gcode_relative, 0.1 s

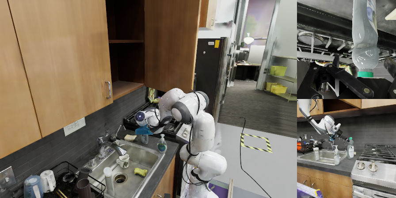R 533 -287 189, 30 -73 -62, 91 41 -5, 85. Camera -107 814 880, 46 -82 -34, -87 -49 0

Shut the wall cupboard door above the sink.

G91 G1 X1.3 Y-2.4 Z-2.0 A-0.1 B0.0 C-0.3 S85.4
